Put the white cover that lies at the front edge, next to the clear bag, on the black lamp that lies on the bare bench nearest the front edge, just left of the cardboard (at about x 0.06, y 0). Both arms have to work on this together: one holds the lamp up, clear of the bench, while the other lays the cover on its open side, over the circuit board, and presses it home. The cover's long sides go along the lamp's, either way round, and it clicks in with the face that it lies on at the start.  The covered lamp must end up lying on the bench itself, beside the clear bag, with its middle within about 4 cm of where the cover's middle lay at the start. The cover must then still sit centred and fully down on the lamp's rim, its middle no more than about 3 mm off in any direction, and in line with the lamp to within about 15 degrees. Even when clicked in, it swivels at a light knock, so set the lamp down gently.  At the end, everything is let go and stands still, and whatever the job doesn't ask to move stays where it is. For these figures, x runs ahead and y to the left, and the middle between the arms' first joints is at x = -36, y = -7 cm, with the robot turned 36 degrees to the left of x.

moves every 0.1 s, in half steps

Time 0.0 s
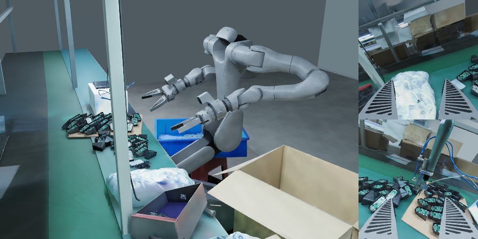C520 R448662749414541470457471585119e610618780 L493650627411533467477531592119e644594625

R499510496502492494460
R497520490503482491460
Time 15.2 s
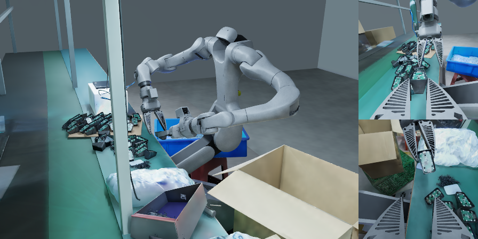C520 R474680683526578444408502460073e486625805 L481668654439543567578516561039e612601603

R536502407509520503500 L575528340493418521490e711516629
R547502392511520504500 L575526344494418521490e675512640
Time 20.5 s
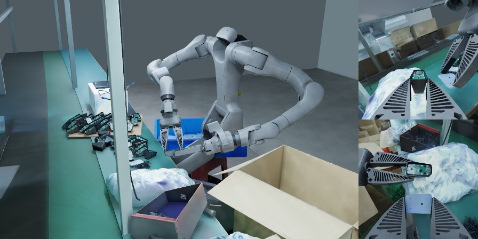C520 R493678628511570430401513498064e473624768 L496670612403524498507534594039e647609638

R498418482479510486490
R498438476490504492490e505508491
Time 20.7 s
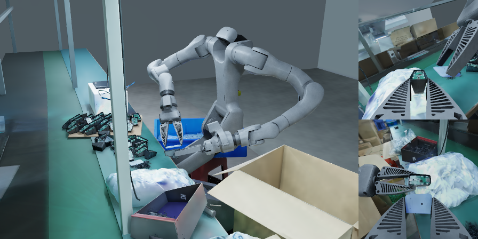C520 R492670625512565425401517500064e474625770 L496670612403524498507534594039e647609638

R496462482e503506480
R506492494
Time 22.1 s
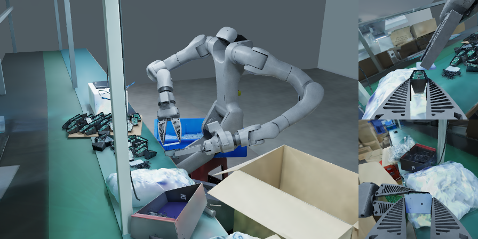C520 R491663614512565425402519501064e474623758 L496670612403524498507534594039e647609638

R502496465
R503506480
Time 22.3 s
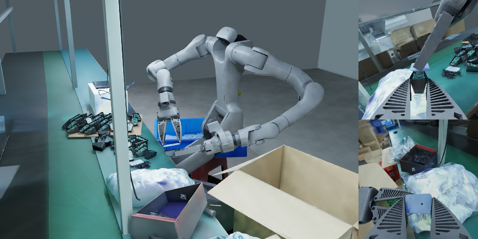C520 R491663611512565425402519501064e474623755 L496670612403524498507534594039e647609638

R502512488
R500512494
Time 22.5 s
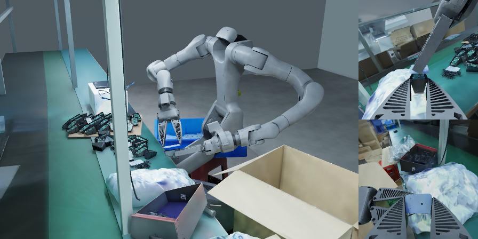C520 R491664610512565425402519501064e474623755 L496670612403524498507534594039e647609638

R502510494
R502510494e510512497
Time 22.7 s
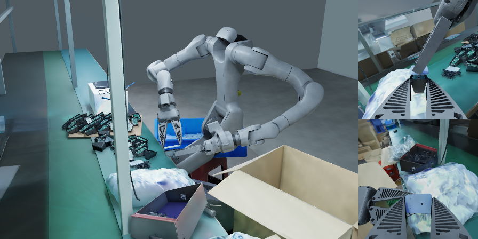C520 R491665610512565425402519501064e475623754 L496670612403524498507534594039e647609638

R502512494
R504512495
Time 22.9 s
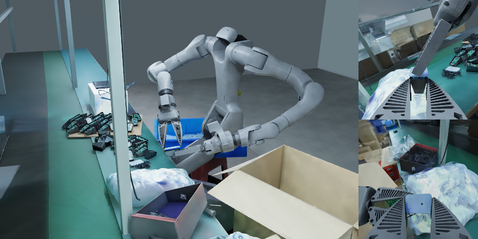C520 R492666609512565425402519501064e476624754 L496670612403524498507534594039e647609638

R501510496
R501510496
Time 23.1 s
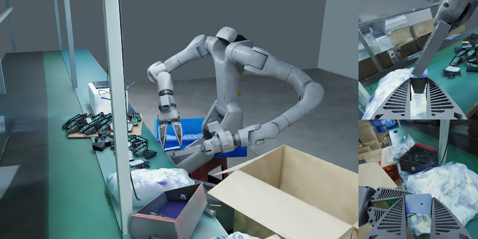C520 R492666609512565425402519501064e476624754 L496671612403524498507534594039e647609638

R501512496
R503512499
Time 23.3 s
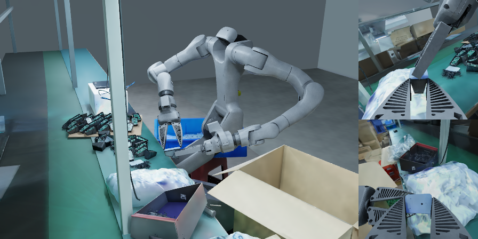C520 R492667609512565425402519501064e476625754 L496671612403524498507534594039e647609638

R501508498
R501506498
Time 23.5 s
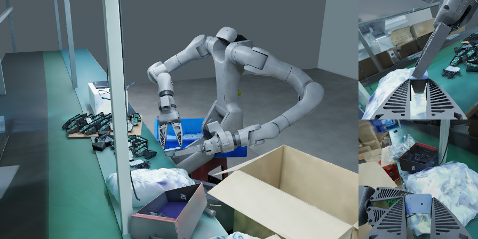C520 R492667609512565425402519501064e476625754 L496671612403524498507534594039e647609638

R501506498
R501506498
R501504498
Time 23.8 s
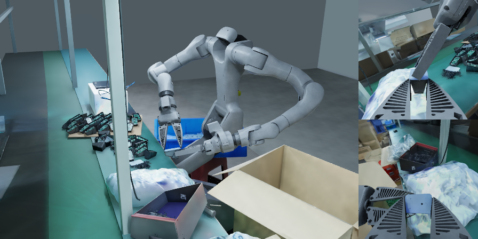C520 R492667609512565425402519501064e476625754 L496671612403524498507534594039e647609638

hold
hold
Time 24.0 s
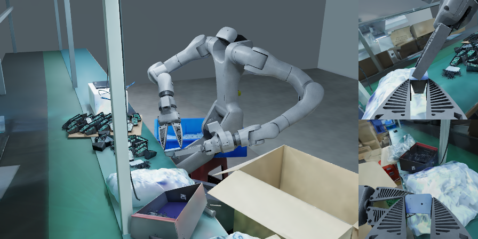C520 R492667609512565425402519501064e476625754 L496671612403525498507534594039e647609638

R500502500501500498521
R500502500501500498521
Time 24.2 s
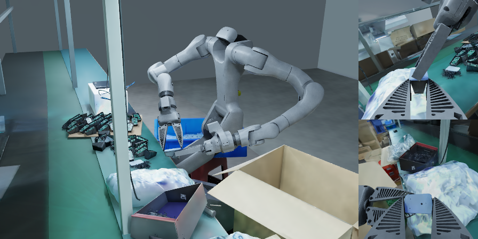C520 R492668609512565425402519501075e476625754 L496671612403525498507534594039e647609638

R500500500500500500514
hold
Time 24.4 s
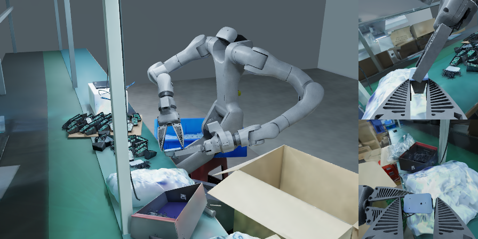C520 R492668609512565425402519501082e476625754 L496671612403524498507534594039e647609638

hold
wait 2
R498484506
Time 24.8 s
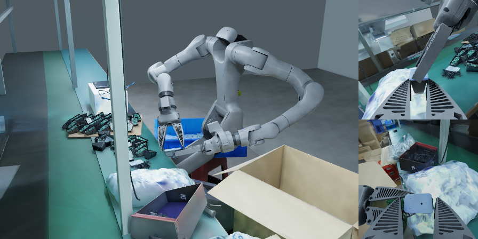C520 R492667609512565425402519501082e476625754 L496671612403524498507534594039e647609638

R494468511
R479458546501498504500
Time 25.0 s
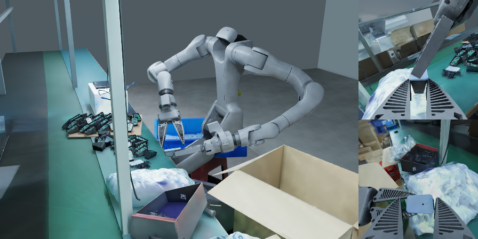C520 R492664611513565425402519500082e475624755 L496671612403524498507534594039e647609638

R472456579504498508500
R464484606506496513500 L498502518505492498490
